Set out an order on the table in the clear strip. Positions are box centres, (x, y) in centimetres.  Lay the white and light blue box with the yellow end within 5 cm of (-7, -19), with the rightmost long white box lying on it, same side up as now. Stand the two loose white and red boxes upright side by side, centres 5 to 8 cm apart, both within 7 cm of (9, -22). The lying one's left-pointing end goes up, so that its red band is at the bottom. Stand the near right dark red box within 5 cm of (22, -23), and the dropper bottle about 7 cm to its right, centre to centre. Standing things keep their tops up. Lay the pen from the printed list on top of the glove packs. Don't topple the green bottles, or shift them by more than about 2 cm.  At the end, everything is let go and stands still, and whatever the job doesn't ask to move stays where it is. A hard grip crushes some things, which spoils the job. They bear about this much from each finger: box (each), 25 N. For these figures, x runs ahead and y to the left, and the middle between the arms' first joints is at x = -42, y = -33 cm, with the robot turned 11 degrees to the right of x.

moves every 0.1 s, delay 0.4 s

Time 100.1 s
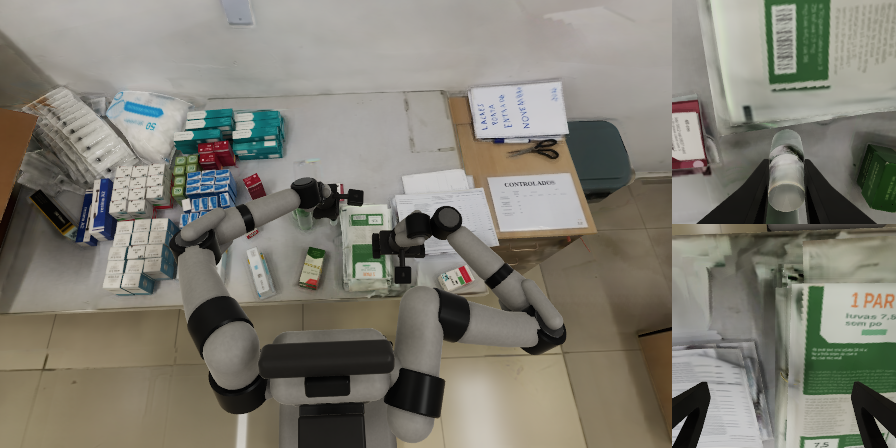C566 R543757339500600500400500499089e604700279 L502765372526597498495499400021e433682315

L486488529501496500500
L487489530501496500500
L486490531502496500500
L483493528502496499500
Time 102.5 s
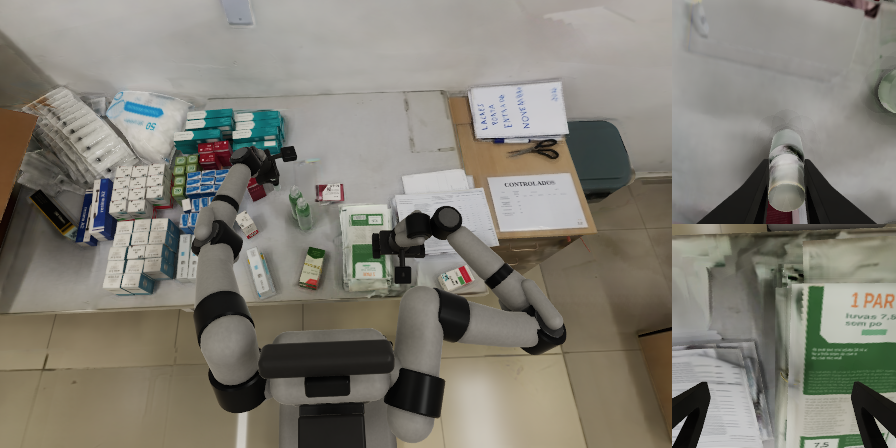C566 R543757339500600500400500499089e604700279 L454773408525596508531500405021e441689320

L506506499
L505503500
L503501502
L503500502
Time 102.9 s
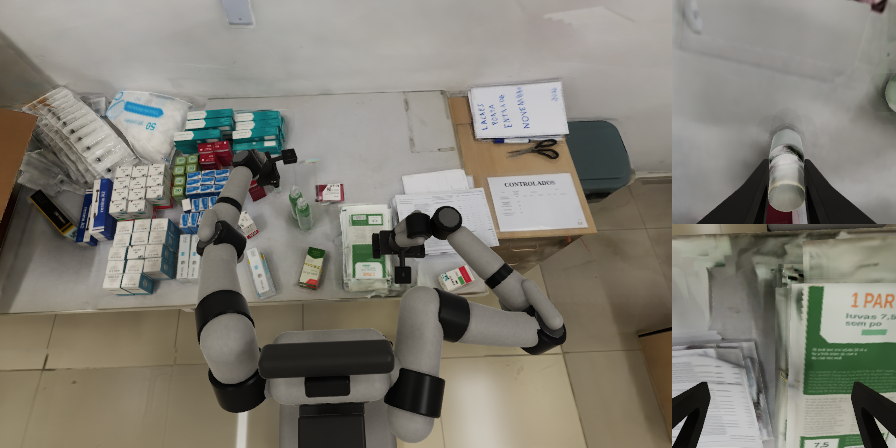C566 R543757339500600500400500499089e604700279 L454776408525596508531500405021e443690321

L504501500
L504501500
L503500500
hold
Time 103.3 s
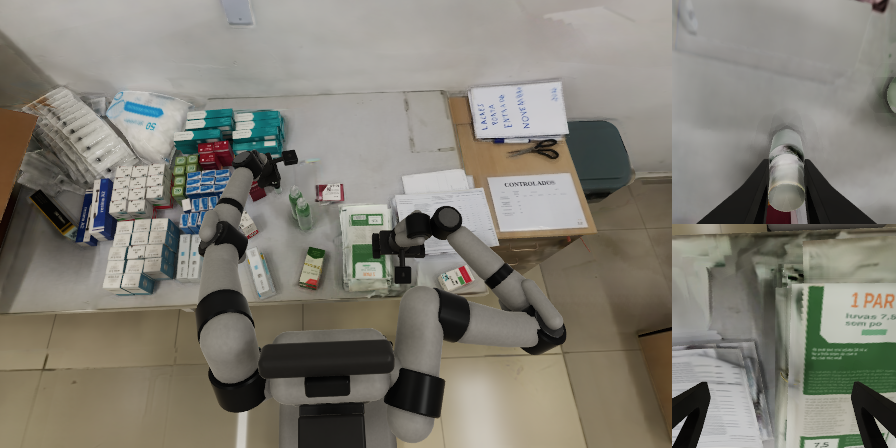C566 R543757339500600500400500499089e604700279 L454777408525596508531500405021e443691321

hold
hold
hold
L500500501500500501527
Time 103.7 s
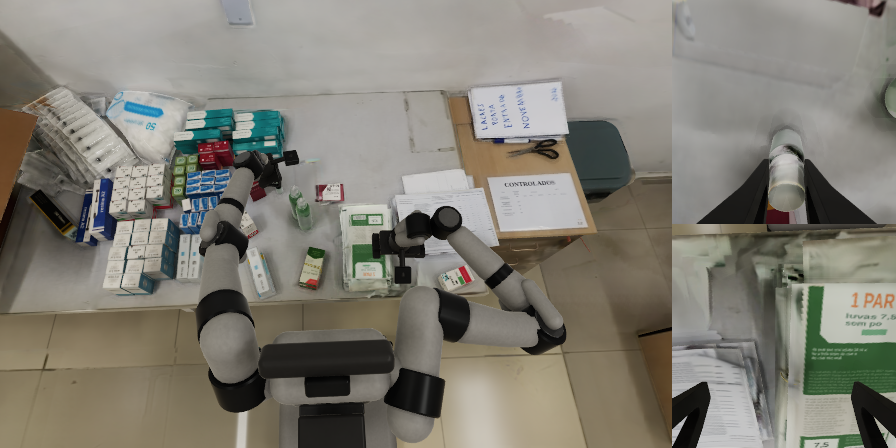C566 R543757339500600500400500499089e604700279 L456777408526596508530500405021e444691321

L500500501500500501527
L501499501500499500517
hold
hold
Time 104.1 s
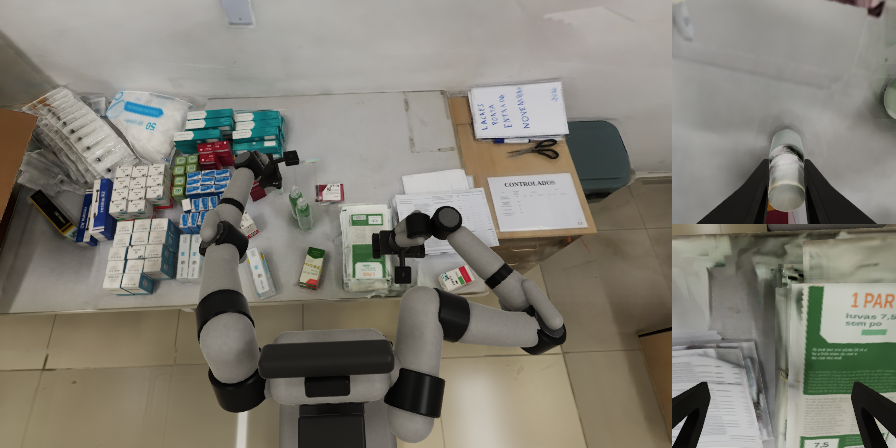C566 R543757339500600500400500499089e604700279 L455777408525596508530500405031e444691321

hold
hold
L499493499
L497485499
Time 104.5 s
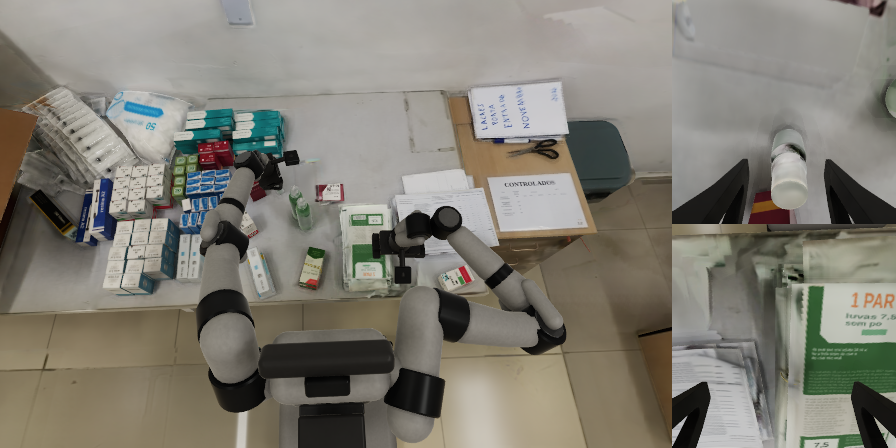C566 R543757339500600500400500499089e604700279 L456777408525596508530500405047e444691321

L491467500
L485452501
L474449494
L466454486
L459461480
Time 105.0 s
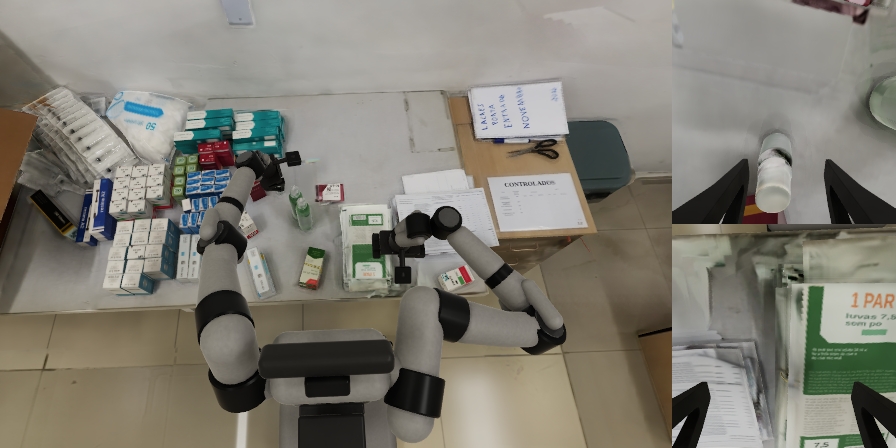C566 R543757339500600500400500499089e604700279 L457774406527596506530497405047e441688320

L459463478
L461463477
L464460478
L464461476
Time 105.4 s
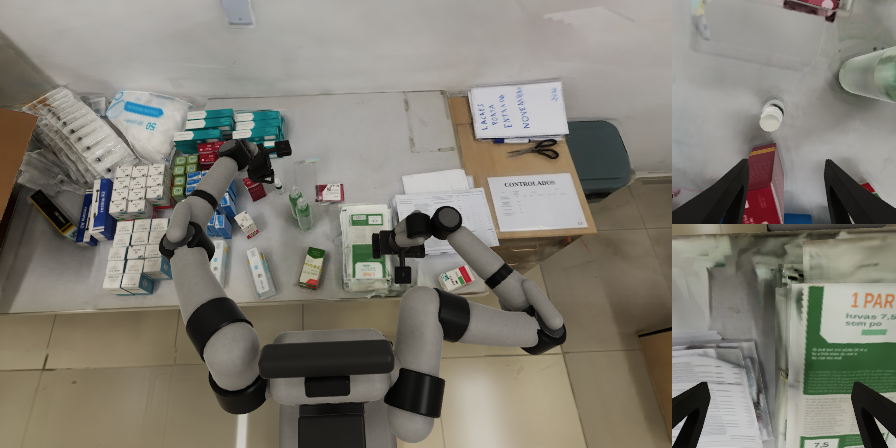C566 R543757339500600500400500499089e604700279 L448754401527596507529499404047e427676312

L464463475
L465463475
L467463475
L468462475
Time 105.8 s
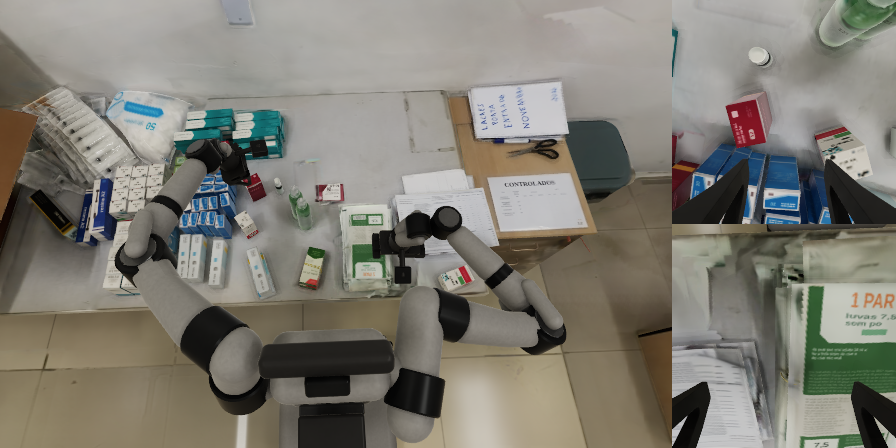C566 R543757339500600500400500499089e604700279 L435740391525596508531500405047e415665301

L468462474
L480477484
L493492494
L503502497
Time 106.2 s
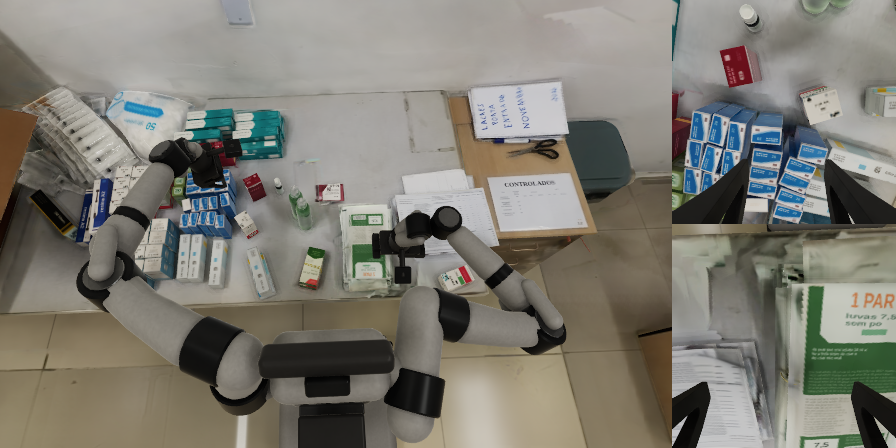C566 R543757339500600500400500499089e604700279 L424727382525596508531500405047e410657291

L504503497
L504503497
L502502498
hold
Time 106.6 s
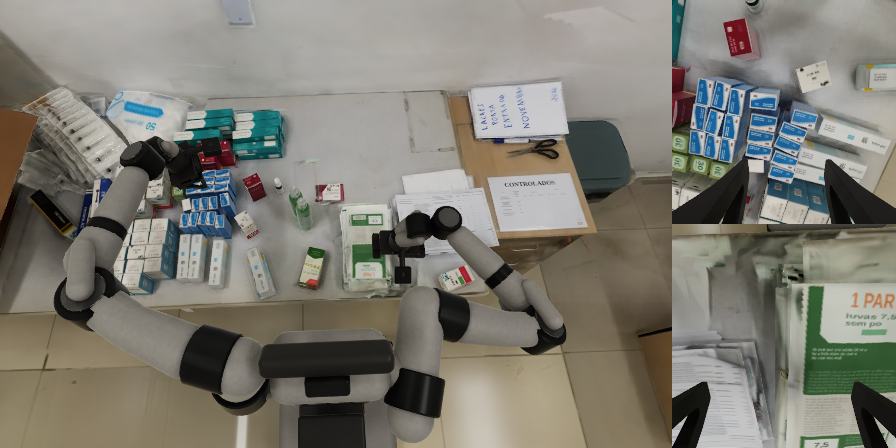C566 R543757339500600500400500499089e604700279 L417719377524597510533501405047e407652283

hold
hold
R500500501499501501500e500499501
R498500503498505502500e500498502
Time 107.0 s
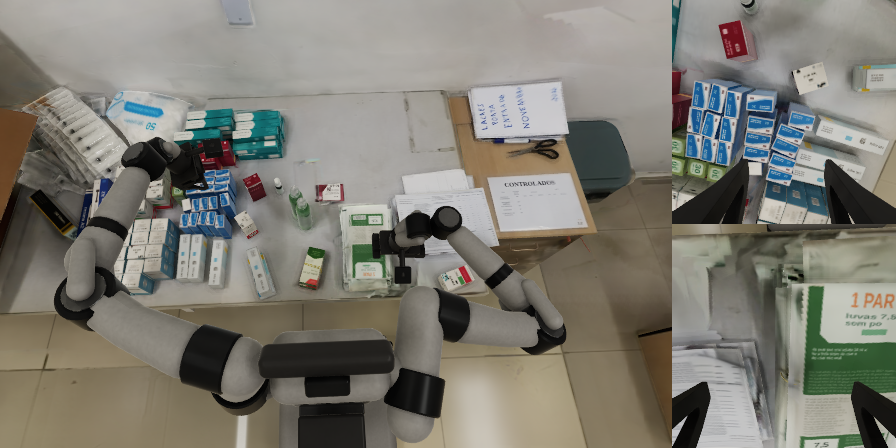C566 R543757339500600500400500500089e604700280 L417719377525597508531500405047e407652283

R496500506496510504500e500495504
R494499511494516507500e499493506
R495498516493520508500e499491508
R496499520493524508500e499488509
R498500524493527507500e498486510
R504501528492530506500e498485510
R509502531493533505500e497483510
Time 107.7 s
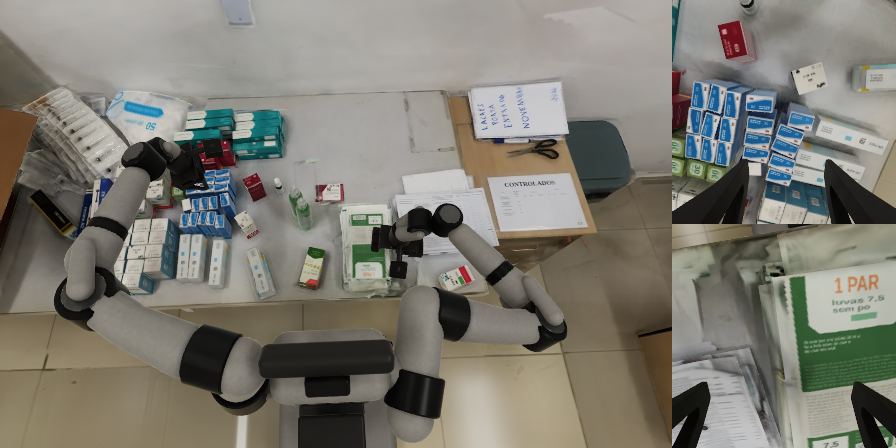C566 R541758342492599492402494520089e604697282 L417719377525596508531500405047e407652283

R516504532494534503500e497482509
R524506531495535500500e497481508
R534508530496536497500e497480508
R541509526497535495500e496480507
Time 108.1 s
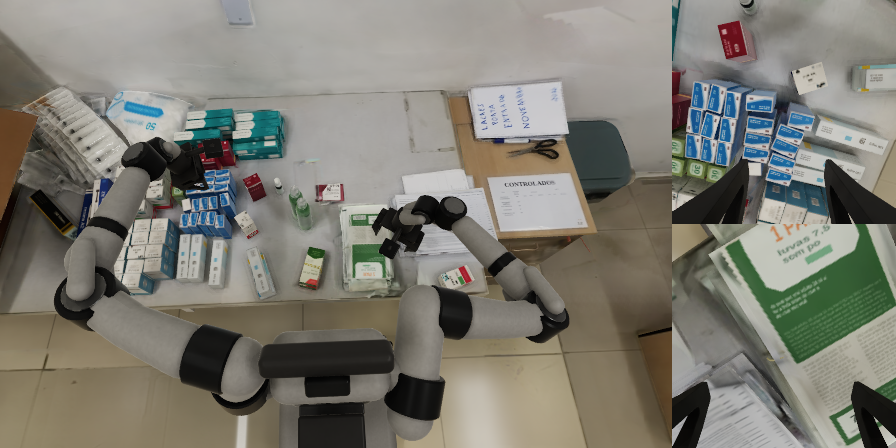C566 R543760352479597486421491560089e603692285 L417719377525596508531500405047e407652283

R548508522499534493500e496480505
R552507517499532491500e496481504
R554505511499529489500e496483504
R554502507500526489500e496484502
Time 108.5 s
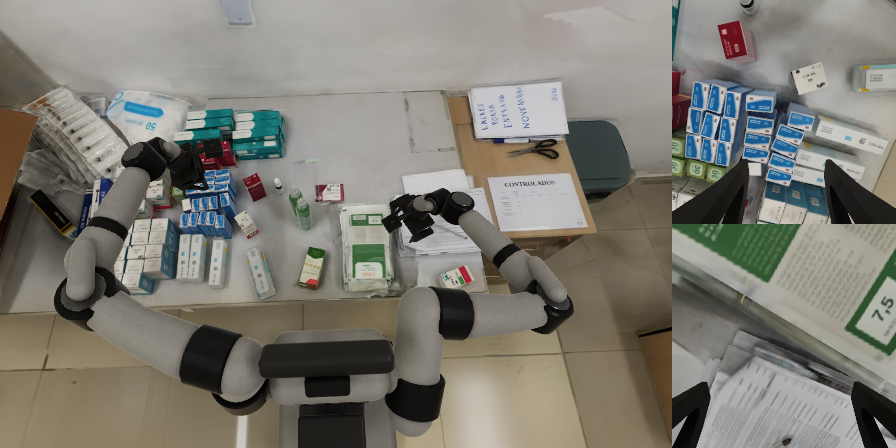C566 R556765363476597491461499592089e602684288 L417719377525596508531500405047e407652283

R547498503501522490500e497486501
R541497501501518491500e497489501
R530497499501513493500e498492501
R518498499500508495500e498495501
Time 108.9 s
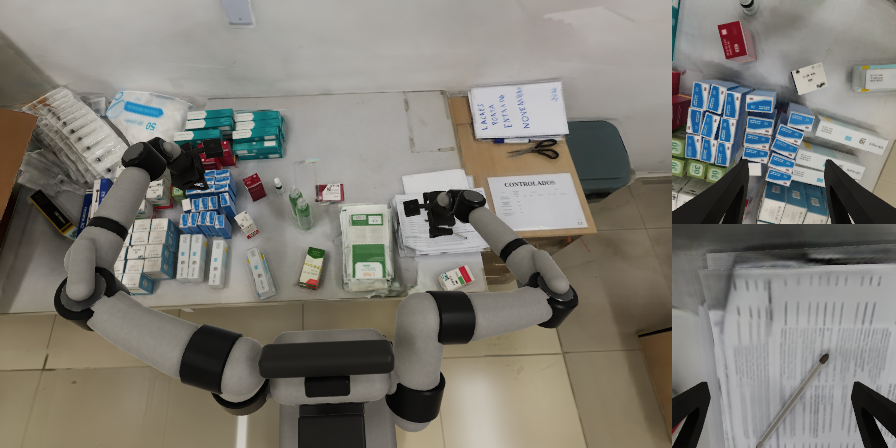C566 R578769368489599498503503600089e600678289 L417719377525596508531500405047e407652283

R506499500500503498500e499498501
hold
hold
hold
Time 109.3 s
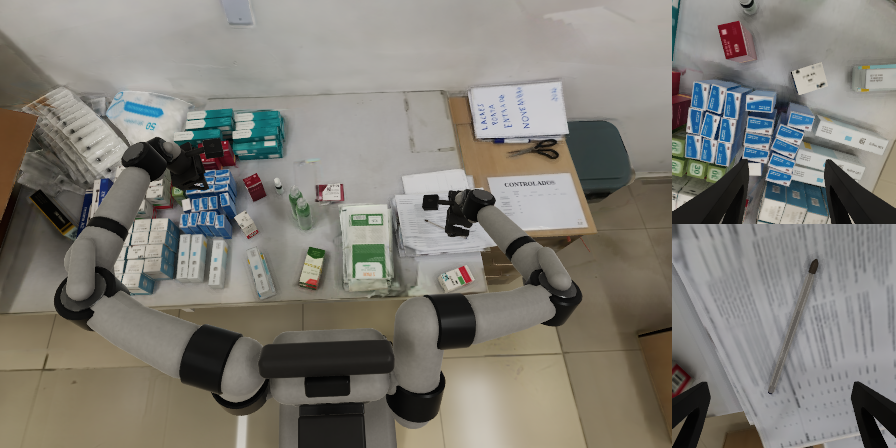C566 R591768368499600500521500598089e599674289 L417719377525596508531500405047e407652283

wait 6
R500502500500501500495
R499504500500503500495
R499505500499504499491
R498505501499503499494
R498506500499503499490
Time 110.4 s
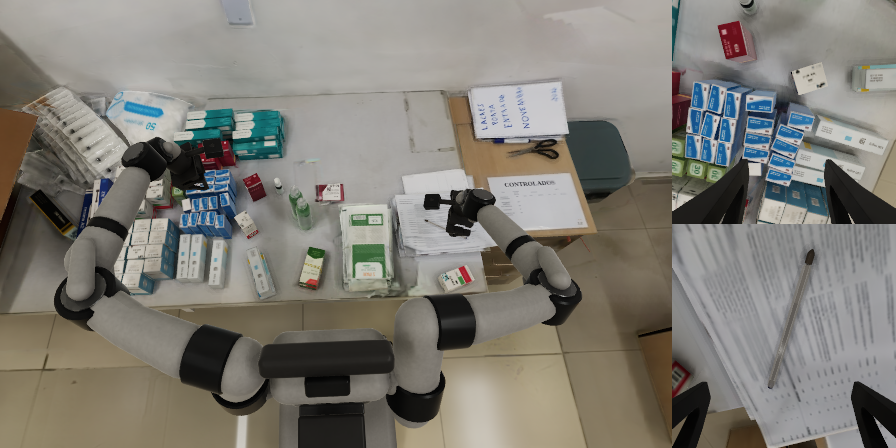C566 R592768369500600500523500597087e599674290 L417719377525596508531500405047e407652283

R499506499499503499490
R499507499499503499492
R499507499
R498507499499502500490
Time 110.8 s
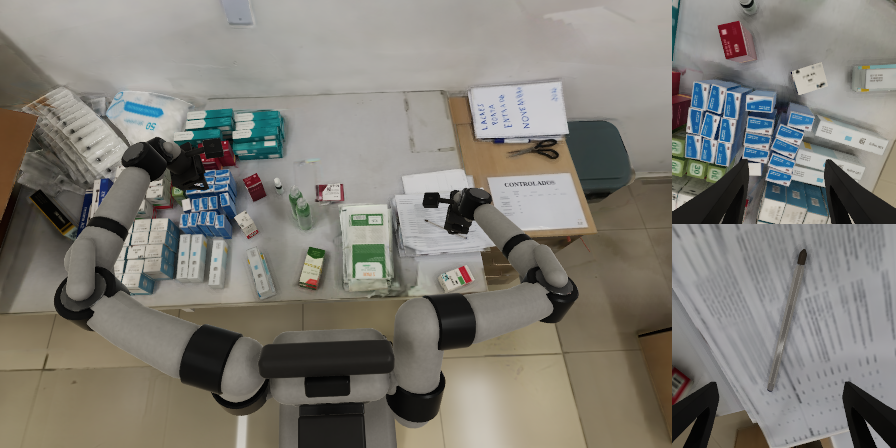C566 R591769369501600500528499596076e599675291 L417719377525596508531500405047e407652283

R499507499499504499495
R499507500500504499492
R498506500500502500495
R499506500499502500490
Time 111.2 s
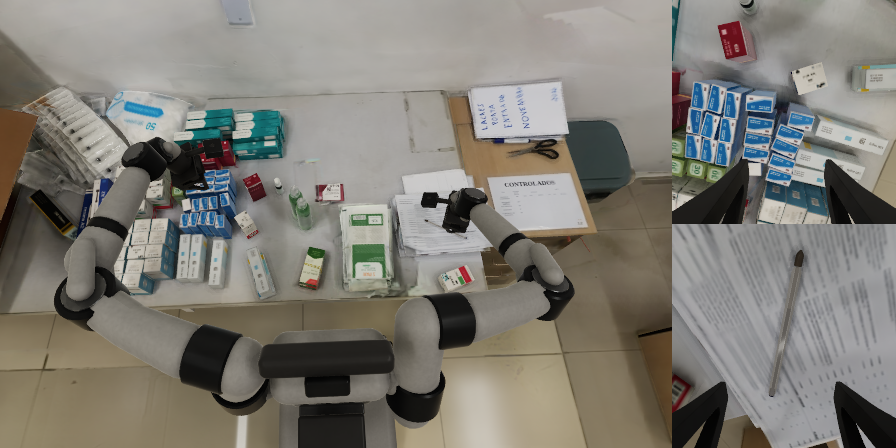C566 R591771369502600499532500595062e598677292 L417719377525596508531500405047e407652283

R499505500499503499490
R498506500499503499491
R498505501500502500500
R499506500500502500490
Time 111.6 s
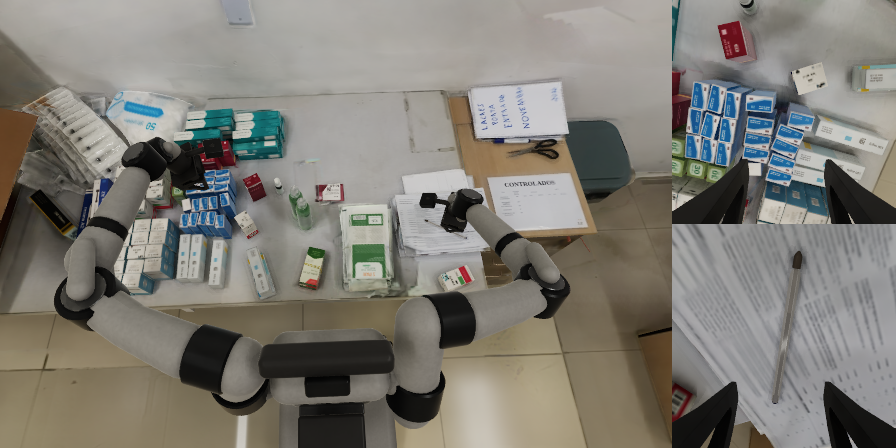C566 R591773369504600499536500593051e597678294 L417719377525596508531500405047e407652283

R500506500499503499495
R499505501500503499493
R498504502
R499505501500502500500
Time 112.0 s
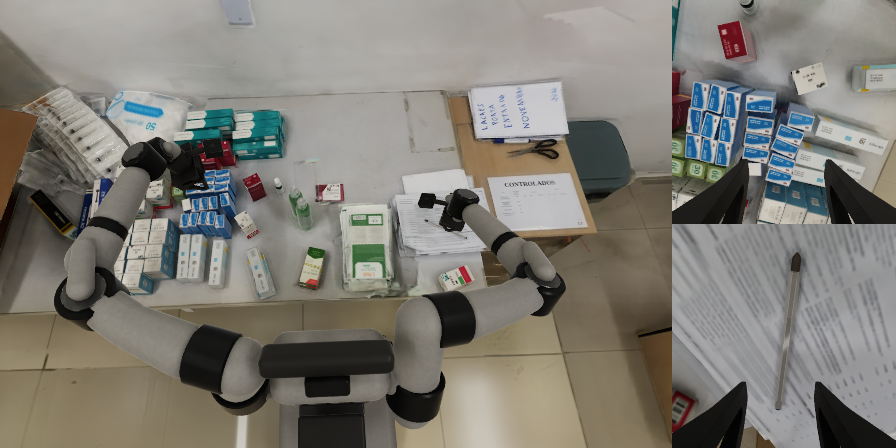C566 R590775369504600498539500592039e596680295 L417719377525596508531500405047e407652283

R499505502
R499505502500502500500
R499504501
R499505501500502500500
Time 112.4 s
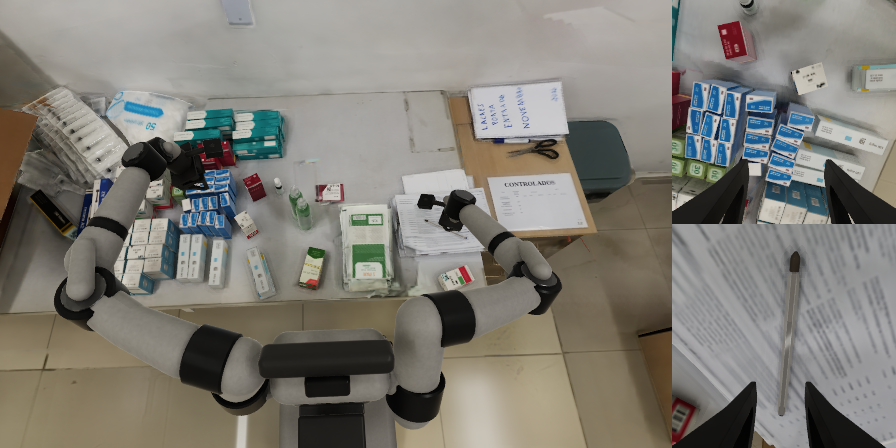C566 R590777369506600497542500591030e596681296 L417719377525596508531500405047e407652283

R500505501
R499505501500502500500
R499504501
R499505501
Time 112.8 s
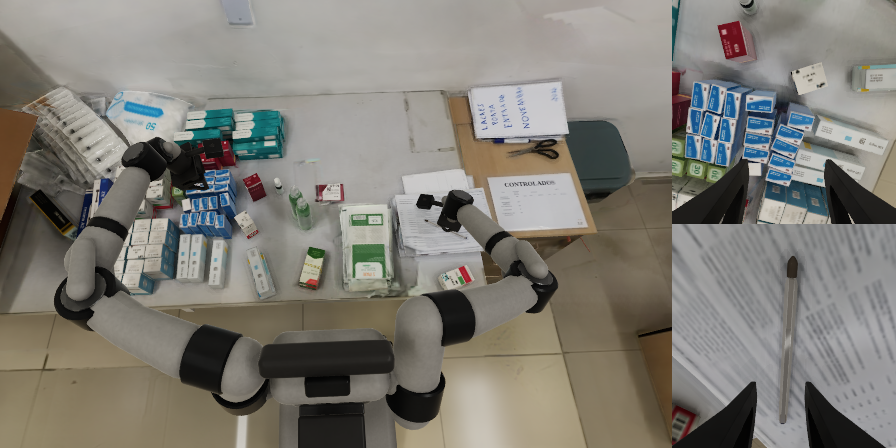C566 R590779369506600497544500590030e595683297 L417719377525596508531500405047e407652283

R500505501
R500506501
R500505501
R500504502
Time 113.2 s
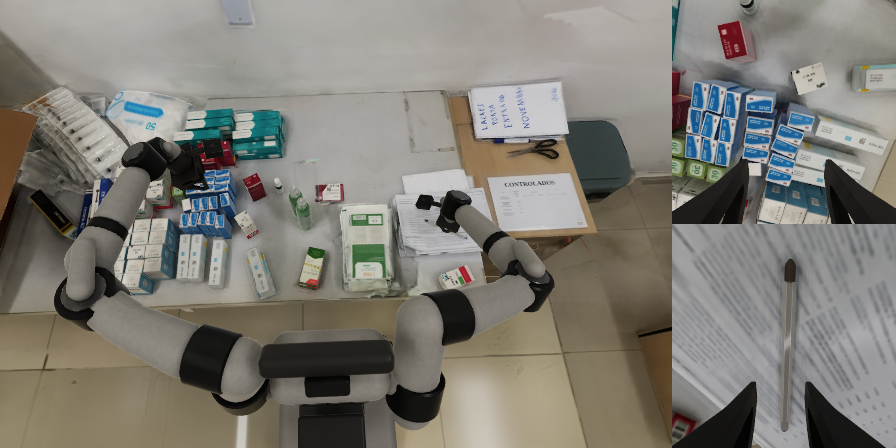C566 R590781369506600496546500589030e594684298 L417719377525596508531500405047e407652283

R500504502
R500505502
R500505502
R500505502
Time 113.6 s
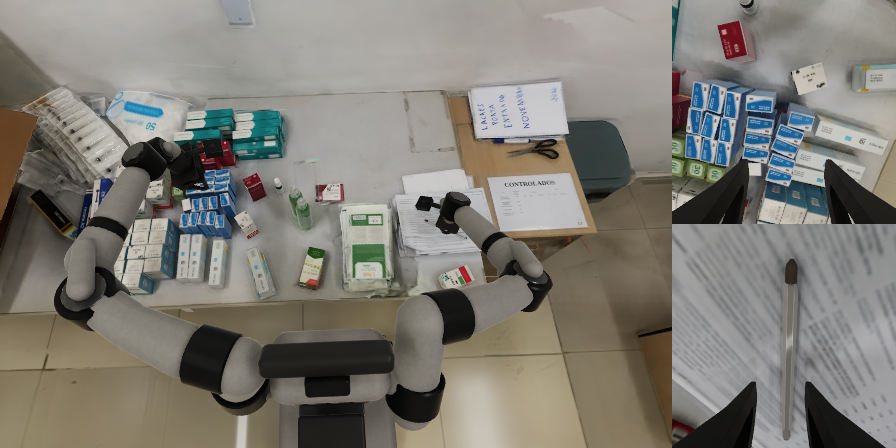C566 R590783369506600496547501588030e594686298 L417719377525596508531500405047e407652283

R500504503
R500503503
R500504503
R500504503
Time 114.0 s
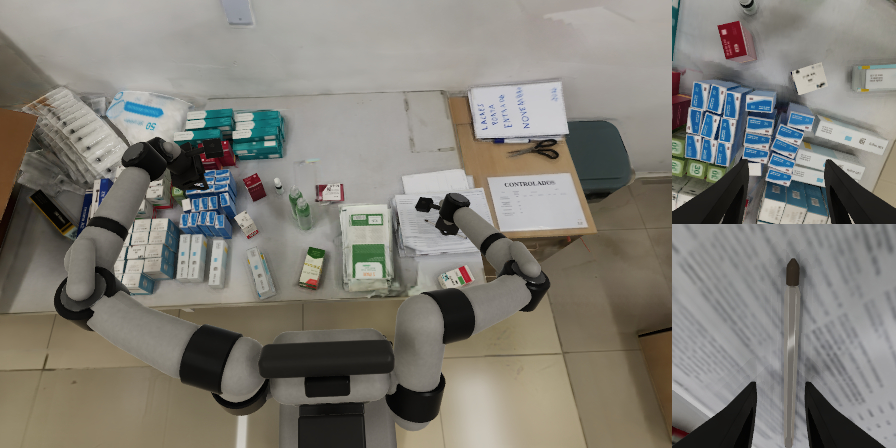C566 R590785369506600495548501588030e594687298 L417719377525596508531500405047e407652283

R500503502
R500504502
R500506502
R500500500500500500500
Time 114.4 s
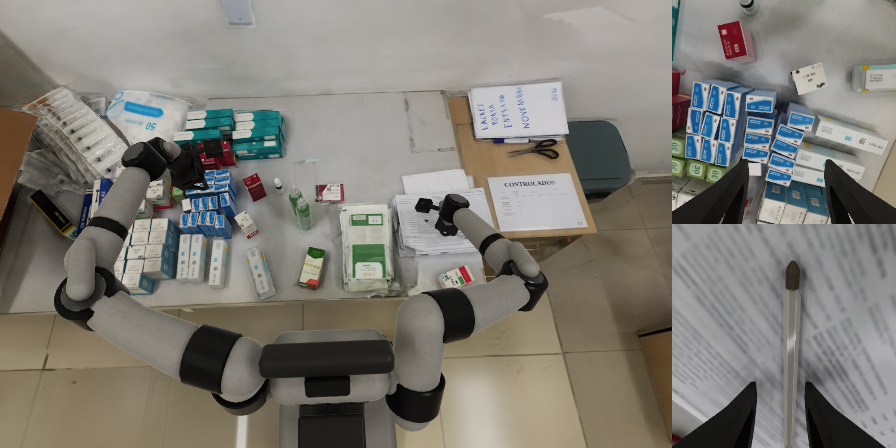C566 R590787369506600495548501588030e593688298 L417719377525596508531500405047e407652283

R500500500
hold
hold
hold
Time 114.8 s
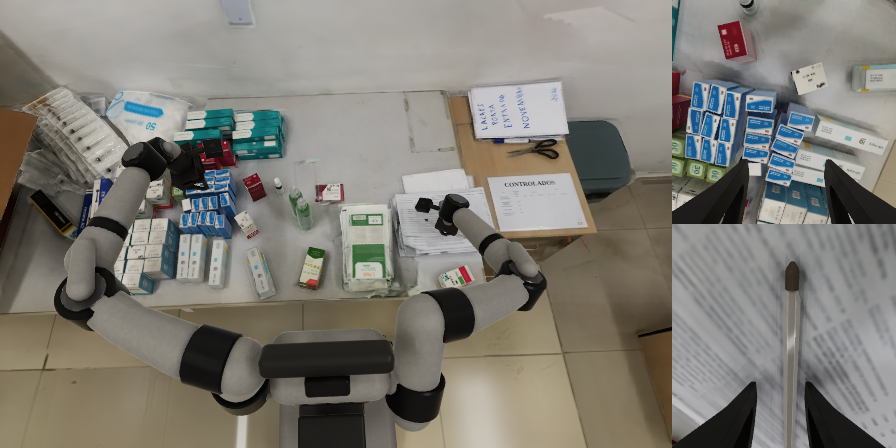C566 R590787369506600496548500588030e593688299 L417719377525596508531500405047e407652283

R499499500
R499499500500500500495
R501500500500500500495
R500500500500500500490
R500500499500500500490
R500500499500500500490
R500500499500500500492
R500500500500500500493
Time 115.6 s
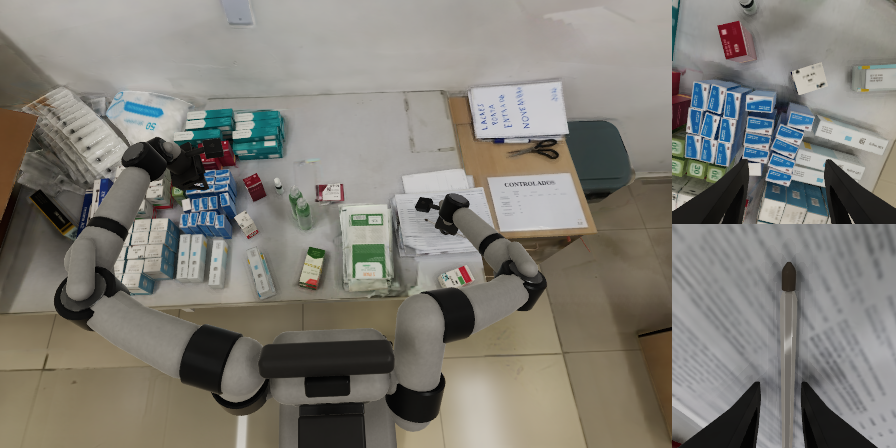C566 R591787370506600496548500588021e593688299 L417719377525596508531500405047e407652283

R500500500500500500495
R500500500500500500495
R500500500500500500495
R500500500500500500495
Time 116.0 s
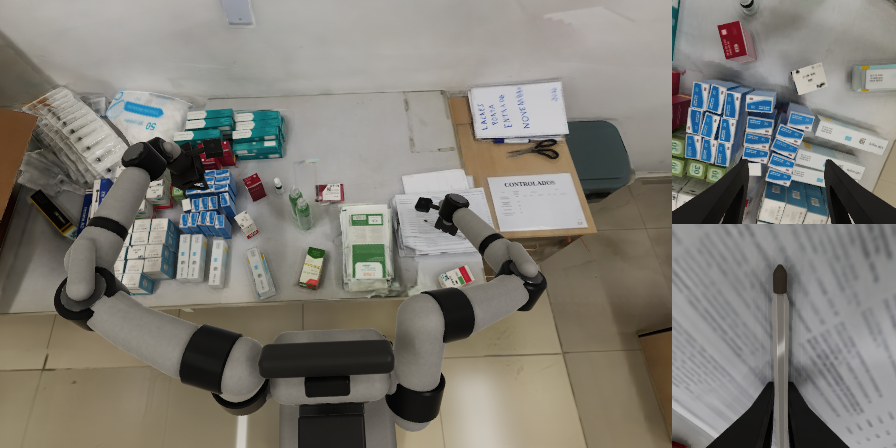C566 R590787370506600497548500588007e593688299 L417719377525596508531500405047e407652283

R500495500500500500505
R500490500
R501477501
R503465502
R503458502
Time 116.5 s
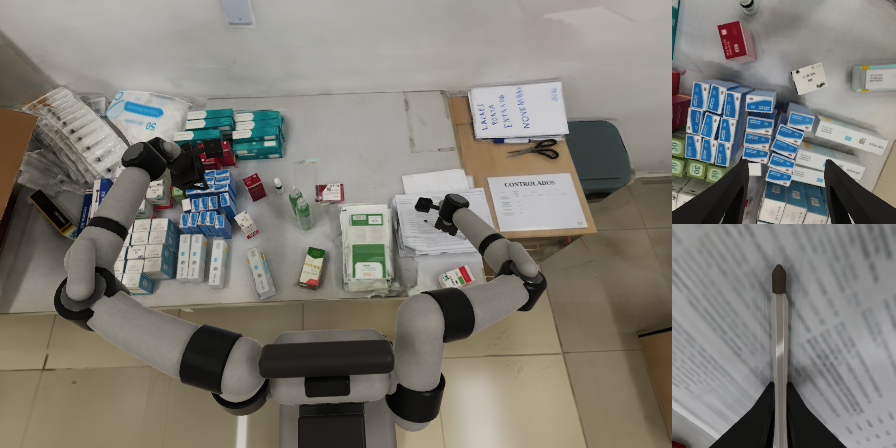C566 R590786369506600496547500588007e594687298 L417719377525596508531500405047e407652283

R503456501
R503457500
R503457501
R502473501
